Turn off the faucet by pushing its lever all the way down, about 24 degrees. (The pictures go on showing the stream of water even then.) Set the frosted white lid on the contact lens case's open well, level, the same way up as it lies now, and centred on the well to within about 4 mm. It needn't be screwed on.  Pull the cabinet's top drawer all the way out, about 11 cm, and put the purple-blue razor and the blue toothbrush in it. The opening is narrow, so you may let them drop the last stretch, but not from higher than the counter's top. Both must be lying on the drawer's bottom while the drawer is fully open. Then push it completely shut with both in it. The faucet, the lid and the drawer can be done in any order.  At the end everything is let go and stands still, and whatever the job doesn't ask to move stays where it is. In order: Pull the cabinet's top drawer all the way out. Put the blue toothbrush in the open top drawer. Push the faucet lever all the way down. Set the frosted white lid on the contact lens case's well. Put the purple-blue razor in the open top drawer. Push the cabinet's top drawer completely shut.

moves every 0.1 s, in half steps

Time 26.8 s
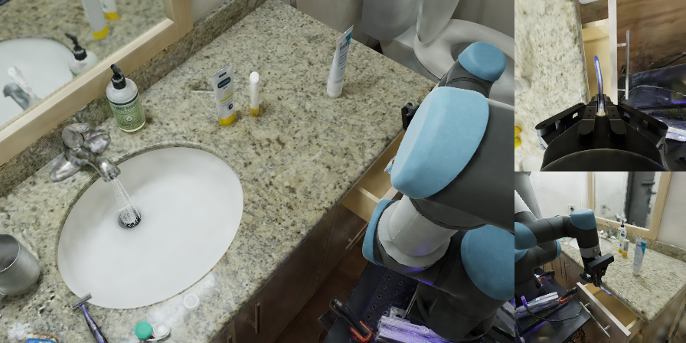C555 R587725424485598514569521431010

R500538500
R500540500
R500542500
R500538500
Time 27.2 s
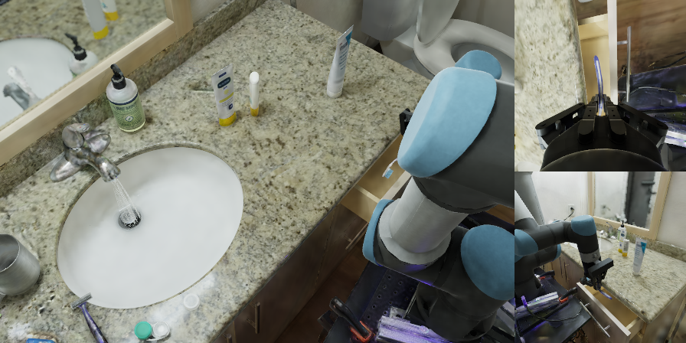C555 R587730424485598514569521431010

R500536500
R500534500
R500526500
R500520500
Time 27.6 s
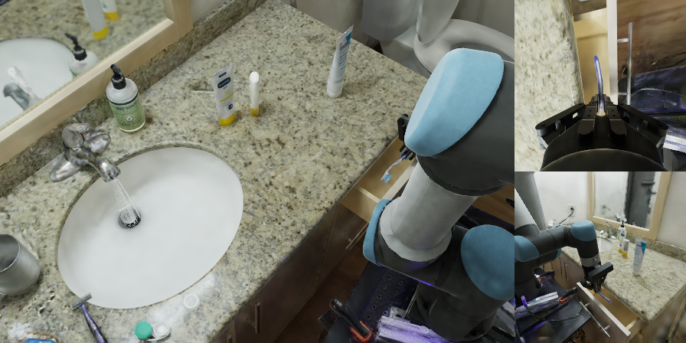C555 R587733424485598514569521431010

R500514500
R500508500
R500504500500500500514
R500502500500500500511
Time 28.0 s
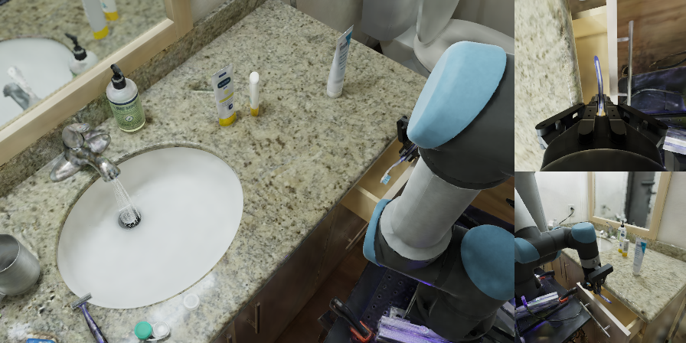C555 R587735424485598514569521431010

R500500500500500500511
R500500500500500500511
hold
hold
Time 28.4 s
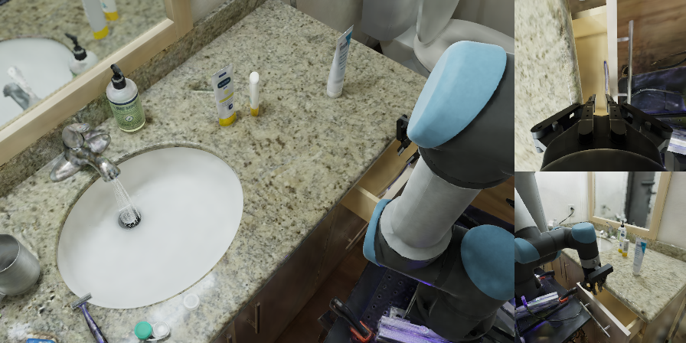C555 R587735424485598514569521431021

hold
hold
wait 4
R503466497
R508430493
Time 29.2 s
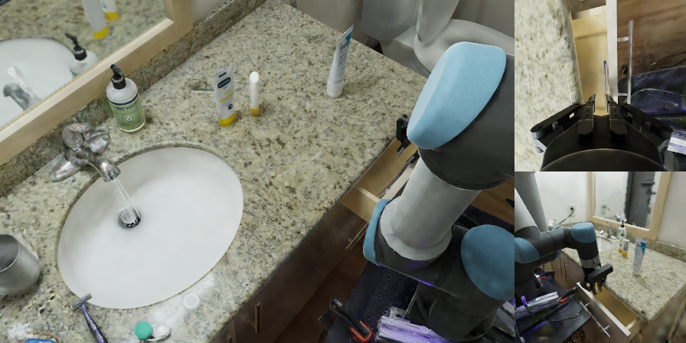C555 R587734424485598514569521431021

R501410474501500498479
R493400457503500499479
R487398441503500499479
R482400430
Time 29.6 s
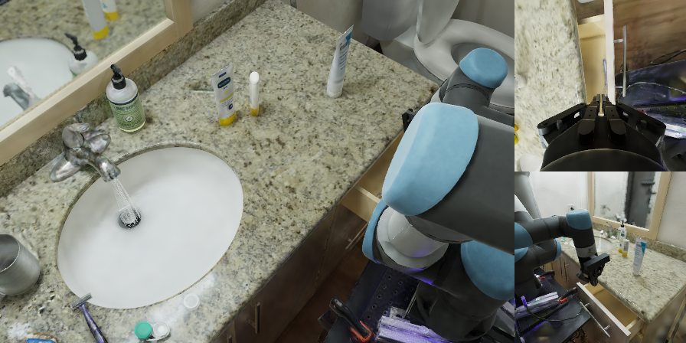C555 R587723419485598514569521431003

R484424444500500500495
R489448462
R494470480
R498484490
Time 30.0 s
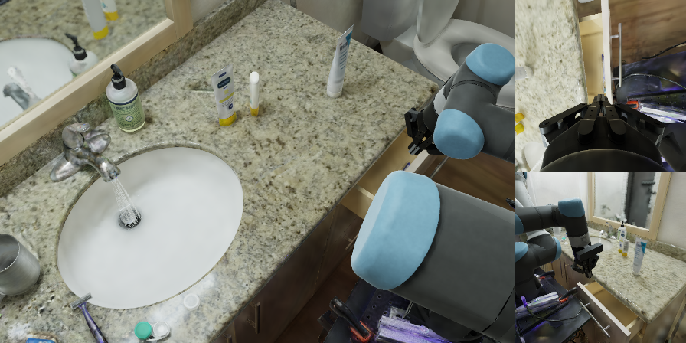C555 R585716414485598514569521431001

R500490496
R500494500
R502496501
hold
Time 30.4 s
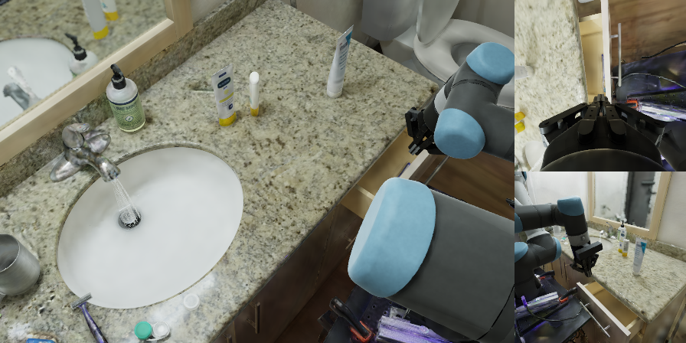C555 R585715413485598514569521431001

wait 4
R498498504500498500499
R491488514501492498499
R480470528501482498499
R465452548502470496499
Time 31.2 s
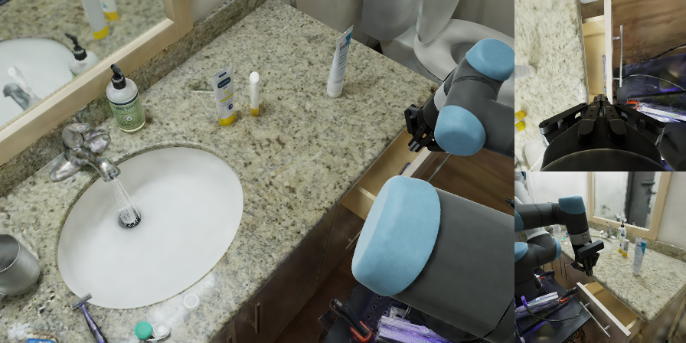C555 R584714415485598514572521433001

R447432568501458494499
R424416588502446492499
R394404605502436490499
R361396621503426488499
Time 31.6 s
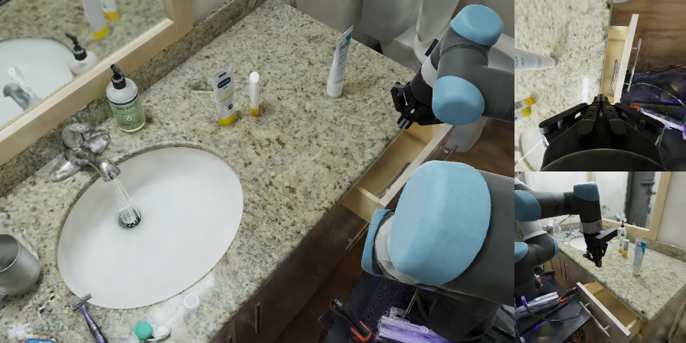C555 R576704425485598512584519450001

R321392629506418487499
R278394628506410487499
R316420598504430491499
R281426588506426492499
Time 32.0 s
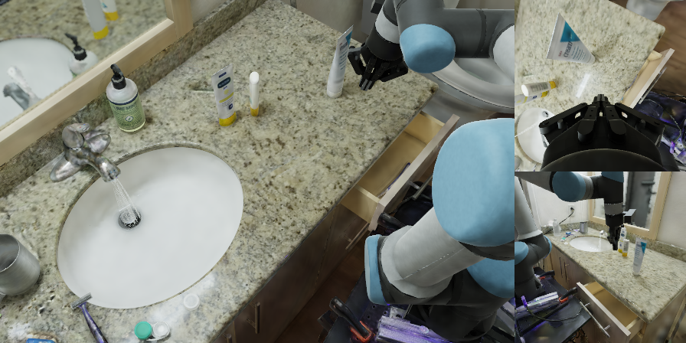C555 R554691440486599510597515481001

R244432573507422490499
R289450552506438492499
R243452537508430493499
R203458513509424491499
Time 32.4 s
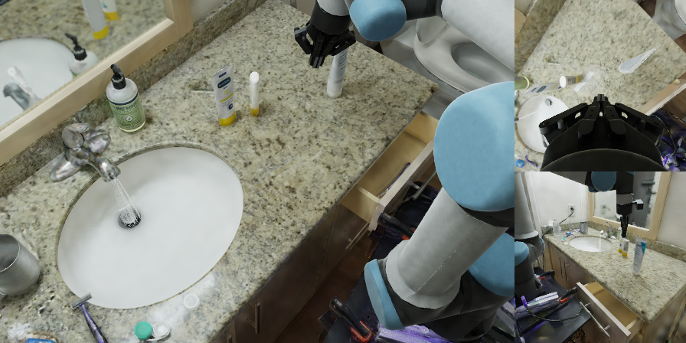C555 R527684448487599509599512510001

R255470501507438494499
R214474476508430493499
R286484472504450495499
R245488446507442494499
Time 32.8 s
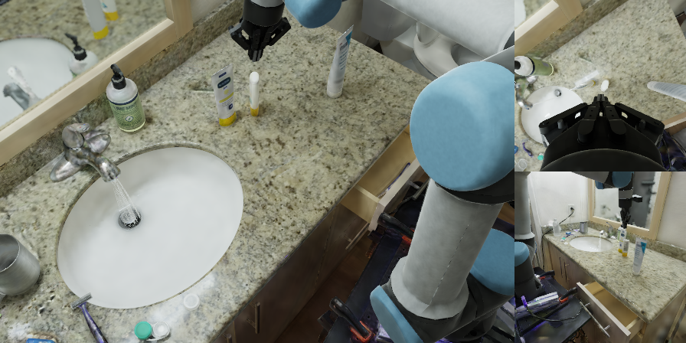C555 R495680447487599509593509536001

R212494413507434494499
R263498421507446494499
R238504390509440495499
R310506410506456496499
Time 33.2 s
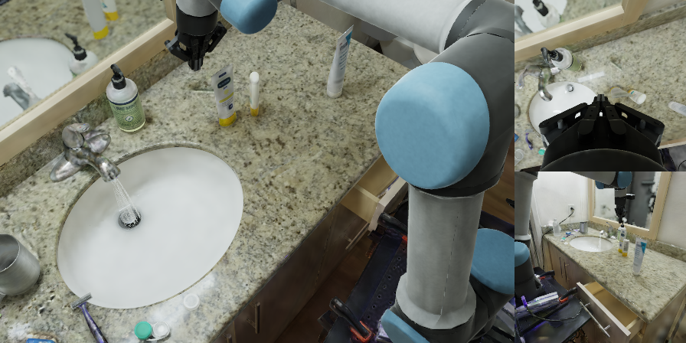C555 R465679438487599509581505558001

R292510384506452496499
R283514360506450496499
R325512382505460498499
R324516366505458498499
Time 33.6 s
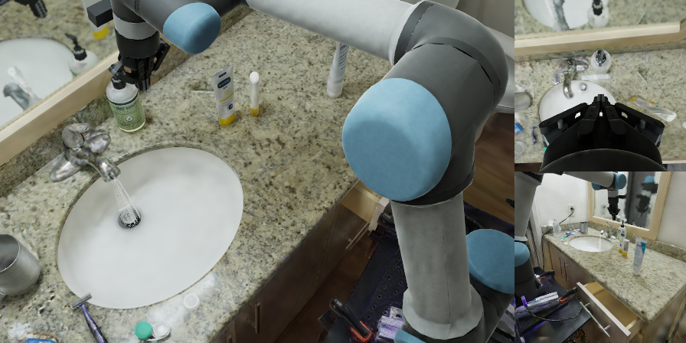C555 R440680425486599509569503572001

R339518366505462498499
R356518372505464498499
R388516393503472497499
R425514424503480499499
